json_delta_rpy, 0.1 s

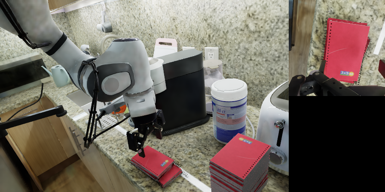R 548 81 85, 0 1 -100, 98 22 0, 88. Camera 302 -333 498, 48 76 -43, 77 -60 -20

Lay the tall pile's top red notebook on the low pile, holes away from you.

{"arm": {"position": {"x": 3.4, "y": -8.9, "z": 15.0}, "rotation": {"roll": 0.0, "pitch": 0.0, "yaw": 4.2}}}
